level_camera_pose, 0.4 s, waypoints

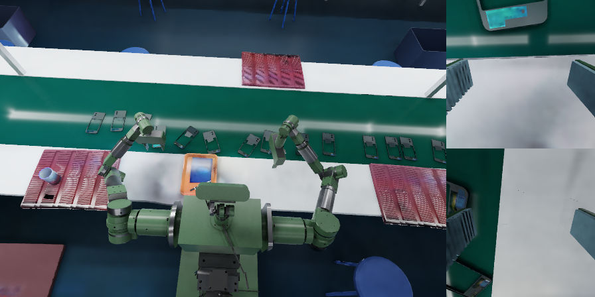R 307 1195 621, 1 100 -1, 12 -1 -99, 86. L -356 1186 682, 3 100 0, 100 -3 -8, 86. Camera 1247, 2 87 50, 100 -2 0
R577799405501600499512499401086 L411797420503600500600497492086

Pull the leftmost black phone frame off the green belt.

L415798423503600499599496486086
